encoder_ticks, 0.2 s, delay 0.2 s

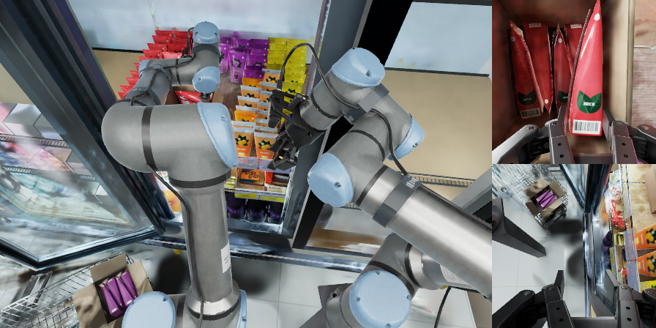R joints -49 -62 -121 -67 106 -34, 322 -52 323, 8 43 -90, 98 -22 -1, 49. L joints -91 -126 -76 -57 97 -81, 758 129 129, 20 11 -97, 97 -19 18, 41. Camera -102 40 928, 56 -3 -83, -8 -100 -2
1488,1346,674,1288,3253,1657,49,1011,617,1180,1400,3148,1123,41

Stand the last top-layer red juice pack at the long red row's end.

1488,1346,674,1288,3253,1657,48,1012,612,1178,1406,3148,1123,41
